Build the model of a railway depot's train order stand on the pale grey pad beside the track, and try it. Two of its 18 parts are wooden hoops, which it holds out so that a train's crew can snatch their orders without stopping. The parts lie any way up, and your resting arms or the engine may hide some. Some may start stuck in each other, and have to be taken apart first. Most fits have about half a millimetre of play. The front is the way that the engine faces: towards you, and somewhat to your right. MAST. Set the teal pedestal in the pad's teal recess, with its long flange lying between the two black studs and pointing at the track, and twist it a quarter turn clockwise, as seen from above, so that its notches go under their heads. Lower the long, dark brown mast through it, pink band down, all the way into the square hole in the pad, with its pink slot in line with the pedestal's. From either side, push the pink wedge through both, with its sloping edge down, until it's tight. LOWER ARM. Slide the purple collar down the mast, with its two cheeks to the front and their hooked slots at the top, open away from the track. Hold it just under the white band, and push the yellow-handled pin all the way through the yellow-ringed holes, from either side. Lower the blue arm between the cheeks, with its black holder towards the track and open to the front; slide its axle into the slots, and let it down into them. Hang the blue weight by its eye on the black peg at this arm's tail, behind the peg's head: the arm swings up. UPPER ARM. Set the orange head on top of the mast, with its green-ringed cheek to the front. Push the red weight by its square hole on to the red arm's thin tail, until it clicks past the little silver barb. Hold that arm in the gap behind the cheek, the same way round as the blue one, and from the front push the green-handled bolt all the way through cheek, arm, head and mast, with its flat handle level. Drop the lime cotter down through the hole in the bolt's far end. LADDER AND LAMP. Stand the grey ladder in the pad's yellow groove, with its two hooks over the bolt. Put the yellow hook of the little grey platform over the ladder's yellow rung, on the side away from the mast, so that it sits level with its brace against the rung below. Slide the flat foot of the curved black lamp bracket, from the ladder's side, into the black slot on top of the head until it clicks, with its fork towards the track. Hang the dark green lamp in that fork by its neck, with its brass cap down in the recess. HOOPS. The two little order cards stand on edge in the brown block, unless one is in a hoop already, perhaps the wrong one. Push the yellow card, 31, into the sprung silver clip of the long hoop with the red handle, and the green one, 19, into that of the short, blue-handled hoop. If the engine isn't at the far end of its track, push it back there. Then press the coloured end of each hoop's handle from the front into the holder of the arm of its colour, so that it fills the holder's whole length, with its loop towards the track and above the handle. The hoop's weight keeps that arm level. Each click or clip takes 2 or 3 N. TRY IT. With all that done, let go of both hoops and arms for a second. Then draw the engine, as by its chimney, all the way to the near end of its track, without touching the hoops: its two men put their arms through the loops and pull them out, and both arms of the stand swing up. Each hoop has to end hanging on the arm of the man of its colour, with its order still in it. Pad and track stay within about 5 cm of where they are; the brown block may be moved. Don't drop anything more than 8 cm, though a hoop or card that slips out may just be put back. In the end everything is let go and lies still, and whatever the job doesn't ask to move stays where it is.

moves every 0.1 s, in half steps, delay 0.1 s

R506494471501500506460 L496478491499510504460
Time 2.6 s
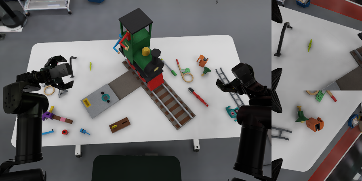C567 R610699362489563577577456546095e584657231 L420699361525578557527551419095e415655239

R512488443499500514460 L490456482498522508460
R520490433499502514460 L485446485500522510460
R520490433499502514469 L482452486500522510460
R517490428501500516484 L488460481500526510467
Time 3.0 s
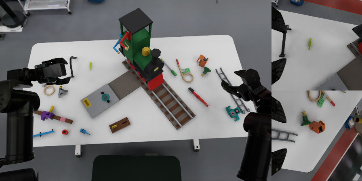C567 R612696352484562577580463546056e585658224 L418692358528580553513551415055e410652239

R518490430501500515492e516500444 L483466482500522510477
R518496430499500514500e516496442 L483476482500522510488
R521500427497500514500 L486482481500524510500
R523502429499502514500 L486486481498522510500
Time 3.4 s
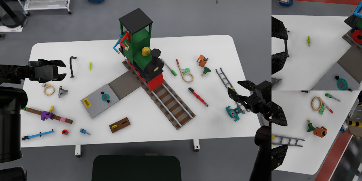C567 R615695339476559577584472547045e586658214 L416685354531582548495552415029e403648240

R520508431499502514500 L486488481498522510500
R517514428499500516500 L486490481498524512500
R518516432499500514500 L485492483498522510500
R520522433499502514500e506490452 L487492483498524510500
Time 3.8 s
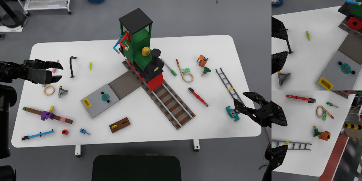C567 R618695325470557577586481547045e586658205 L414683350533585541477549416028e398643241

R516528430499502516500e508488453 L486494479498524510500
R518532430497502514500 L485494483500522510500
R520530433497500514500 L486496481498522510500
R518530432499500514500 L486496479498524510500
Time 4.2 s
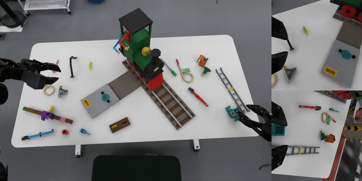C567 R621700312465553577588490547045e587656198 L412682346533588535459547421028e394639243

R519532437499502514500 L485494483498522510500
R503538468500502512500 L482496478498526512500
R490544500498502508500e507498506 L483496474499532514500
R486528509e509496504 L479498473499534514500e479456520
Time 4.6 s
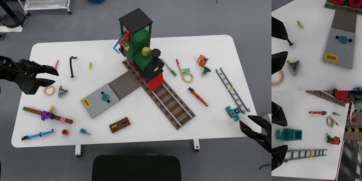C567 R623707304461550577589498546045e587656195 L409682341532591527442542430028e391633246

R493510503 L479498473497536514500e483454525
L475498472497534516500
L479498473499534516500
L481502474499534516500
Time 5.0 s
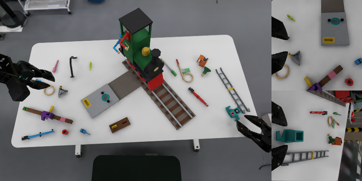C567 R622709304461550577589499546045e588655195 L405682335528594518422534448028e389626251

L481502474497534514500
L481504474497534514500e493456523
L483504474497534514500e494456521
Re512492492 L473508470496534518500
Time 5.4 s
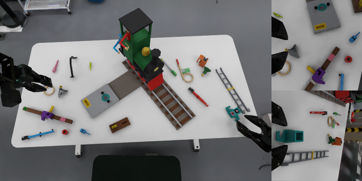C567 R622709304460550577589499546045e588655195 L402683330523597510408525469028e388619255

Re512492492 L477512473499534516500
R498502498 L475514472499536516500
L468516469498538520500e473430494
L468530465498538522500
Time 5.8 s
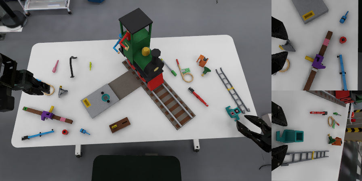C567 R622709304460550577589499546045e589654195 L399686324516599505402516492028e385609256

L472540468498536520500
L481554472497532514500
L484558476498526512500
L488552481498520510500e495496493
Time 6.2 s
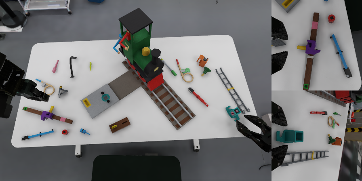C567 R622709305460550577589499546045e589654195 L395695319505600501401505516028e383605255

L493538484497514505500e495486497
L490528490499508504500
L493526496501504504500
Re509494496 L495526495
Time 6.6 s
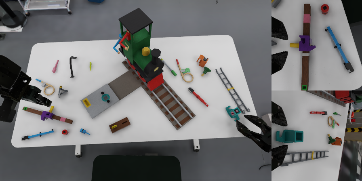C567 R622709305460550577589499546045e590654194 L393702317501600500403501524028e382605254

Re509494494 L499522496
L501518496498502500500e501492504
L500516498e501488506
L498514500500502502500
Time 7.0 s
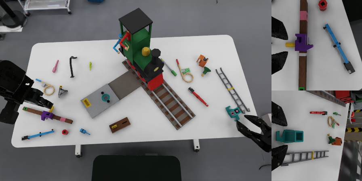C567 R622709305460550577589499546045e590654194 L393706316501600500403501525028e382605254

L500514500
L500512498
L500506498
hold
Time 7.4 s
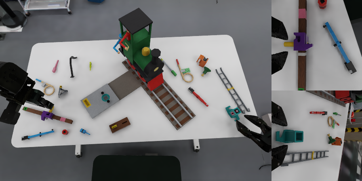C567 R622709305460550577589499546045e591654194 L393708316500600500403500526028e383605255

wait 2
R496506509 L502512500
R492512517500502502500 L504522503
R492514519 L504524501
R495512515 L504520501
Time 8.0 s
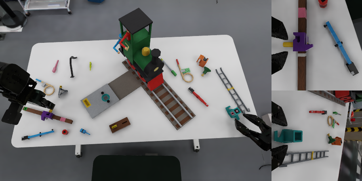C567 R621710307461550577589500546045e591654195 L393711316500600500403500526028e383606256

R496510509 L502512500
R496508509 L502512498
R494508511 L500514500
R493508513 L500516498e500494502
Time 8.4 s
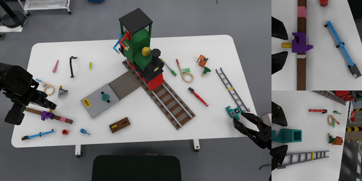C567 R620712309461550577589500546045e590654197 L394714317500600500403500526028e384607256

R494508511 L498514498e500492502
R497506505 L498506500
R498502502
R500502500
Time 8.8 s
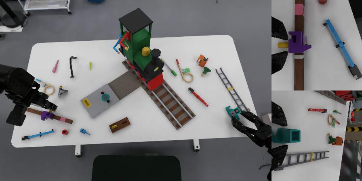C567 R619713310461550577589500546045e590655198 L394716316500600500403500526028e385607257

hold
R500502500500500500460 L502500502502500498472
R500502500500500500460 L502500500500500498472
R500502500500500500464 L498500498500500500480
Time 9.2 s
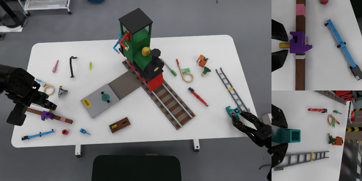C567 R619713310461550577589500546033e590655198 L394716317500600500403500526016e384607257

R500502500500500500471 L496500497500500502489
R500502500500500500471 L500500500500500500489
R500502500500500500471 L500500498500500498489
hold
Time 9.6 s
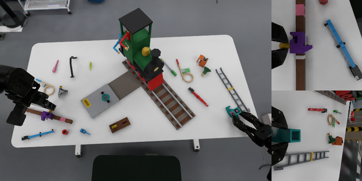C567 R619713310461550577589500546030e590655198 L394716316500600500403500526012e384607257

hold
hold
hold
R498484500 L504500511
R498466500 L506500522
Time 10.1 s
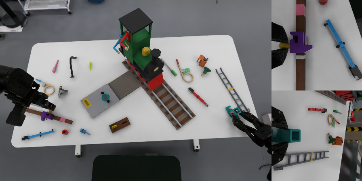C567 R619713310461550577589500546030e590655198 L394716316501600500403501526012e384607257

R502452500 L507500526
R504454503 L506500522
R502464502 L505500515
R502478502 L505500515
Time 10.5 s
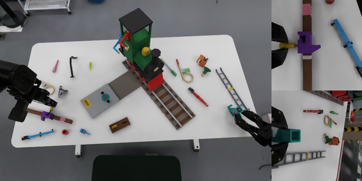C567 R619707310461551577589500546030e590654196 L395716321501600501403501526012e387607260

R502486502 L505500515
R502492502 L507500518
R502490502 L505500515
R502492502 L505498515
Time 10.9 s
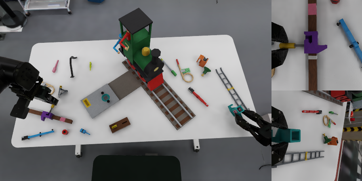C567 R619705310461551577589500546030e590654195 L396716324501600501403501526012e390607263

R502492502 L505498515
R502494500 L503498513
R502494500 L501498504e508490510
L500498502e503490507
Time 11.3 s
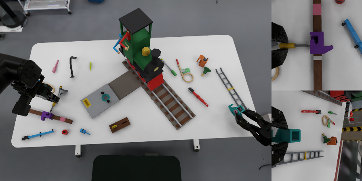C567 R619705310461550577589500546030e590654195 L397716326501600500403501526012e392607265

hold
hold
hold
hold
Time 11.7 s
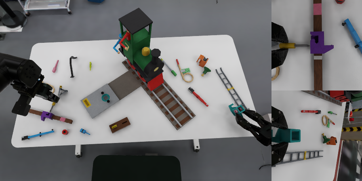C567 R619704310461550577589500546030e590654195 L396716326501600501403500526012e392606265

hold
R471490500501494494490 L515492497500496500490
R445478501502486488490 L528484493500492500490
R426476501501482486490 L539480490500490500490
R427480499501484484490 L522490490500484500490
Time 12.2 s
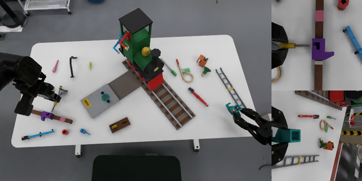C567 R613701311459551575586494551030e589654193 L400714326500600501402499522012e392606265

R427478499503484484490 L511496494500478498490
R425478497503482486490 L501500494500474500490
R427478499503482484490 L503500496500474500490
R427476499503482484490e507488477 L503502496500474500490
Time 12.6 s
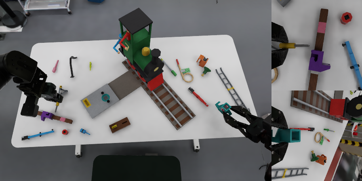C567 R599695311456554571578484560030e588653188 L402712325499600501400499507012e390608263

R427476499503484486490e510486480 L499502496502476500490
R427478497501482484490 L499500496502476500490
R427480499501482484490 L501500494500474500490
R426478501503482484490 L503500496500476498490
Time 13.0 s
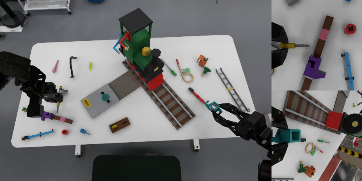C567 R585690311454558567568475569030e589651185 L403712325498600502401498489012e388609261

R426480501503482484490 L503502495500476498490
R425482499503482484490 L501500494500474500490
R425482499503482484490 L503502495500476500490
R424484501504480482490 L503502495500476500490
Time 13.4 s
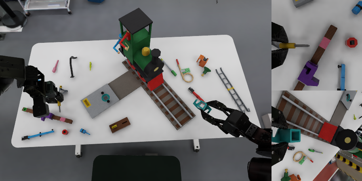C567 R571686311453562563556466575030e591650185 L403712325498600502404499472012e386610258

R422486502504480482490 L501500494500476500490
R422486502505482485490 L501500494502476500490
R422486502505480485490 L501500494502476500490
R422490502503480484490 L504500493500476500490
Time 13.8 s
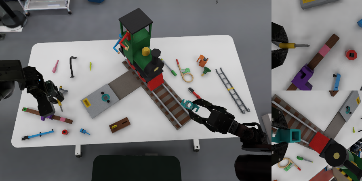C567 R556684311453566558542459581030e594649188 L403712324497600503411499455012e384611254

R422490502506480483490 L503500495500476500490
R420492502505480485490 L503500495500476500490
R420494502503480484490 L503500495500476500490
R420494502505480485490 L503500495500476500490
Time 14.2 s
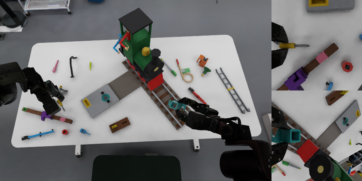C567 R542683311453571554526453584030e597650196 L404712324496600503420499440012e382612251

R420492504506480483490 L503500495500476500490
R420496502504480482490 L501500494500476500490
R418492503505480485490e478520565 L503500495500476500490
R422492504505480485490e471520561 L503500495500476502490
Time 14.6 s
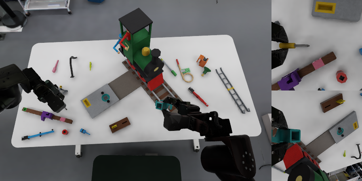C567 R527683311456575549508449586030e597652208 L404712324495600503432499427012e381612249

R425494505505484487490 L503500495500478500490
R438494506504486489490 L503500495500482500490
R446496503504488493490 L499500494500486500490
R468496506503494496490 L503500495500492500490
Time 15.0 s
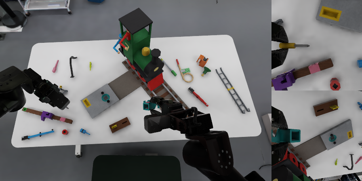C567 R515682311458578546494447585030e592655218 L405711323494600503443499418012e380613248

R485498503 L501500496500480500490
R497498504 L503500496500468500490
L506500493502464500490
L507500493502466500490
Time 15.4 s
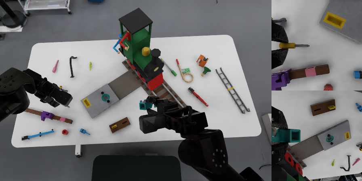C567 R512682311458578546492447584030e590656220 L405711323493600503458500409012e380613247

L508500491500466500490
L506500493500464500490
L509510494500472500490
L507518495500482500490
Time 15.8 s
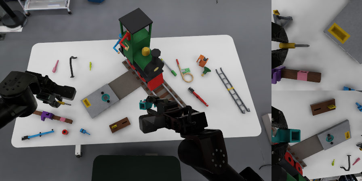C567 R512682312458578546492446584030e590656220 L405711323492600502482500402012e381615247

L507520495500488500490
L503516496500490500490
L502514498
L500516498
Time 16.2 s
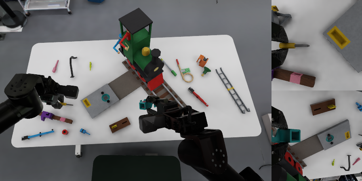C567 R512682312458578546492446584030e590656220 L406714322491600501491501400012e382617248

L500516498
L501512496
L503508496
L502504498e503510496
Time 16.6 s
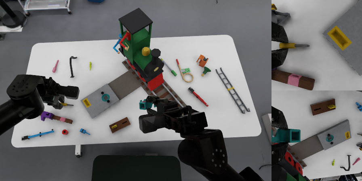C567 R512682312458578546492446584030e590656220 L406716322491600502492501400012e383618248

hold
hold
hold
hold
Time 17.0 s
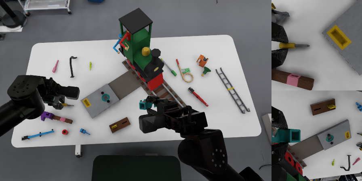C567 R512682312458578546492446584030e590656220 L406717322491600501491500400012e383619248

hold
hold
hold
hold
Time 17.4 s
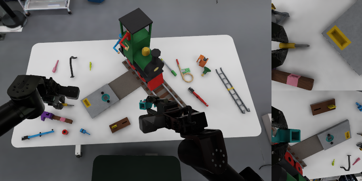C567 R512682312458578546492446584030e590656220 L406717322492600501491501400012e383619248

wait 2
L500500500500500500533
L500500500500500500533
L500500500500500500529
L500500500500500500513
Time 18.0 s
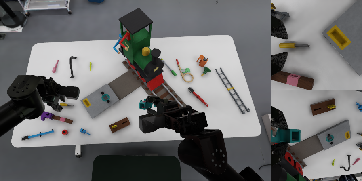C567 R512682312458578546492446584030e590656220 L406717322492600501491501400036e383619248

hold
hold
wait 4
L502476498
L504450499
